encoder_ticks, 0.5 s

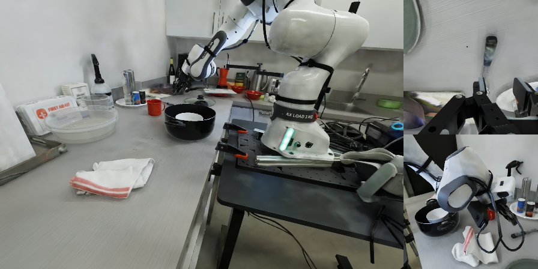R joints -69 51 26 -101 -43 180 6, 590 -479 110, 53 -20 -82, 36 93 0, 40. Camera 176 567 355, 18 -88 -45, -97 -23 7
1258,2629,2342,893,1556,4098,2112,40

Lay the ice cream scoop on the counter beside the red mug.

done
